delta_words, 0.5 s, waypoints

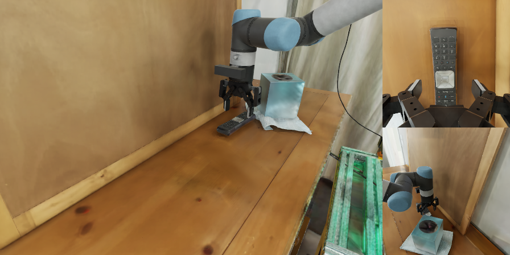R 154 303 734, 0 100 0, -74 0 68, 78. Camera 360, 0 44 90, 100 0 0

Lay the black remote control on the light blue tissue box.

R right 4 down 31 near 3 tipaway 0 open 1
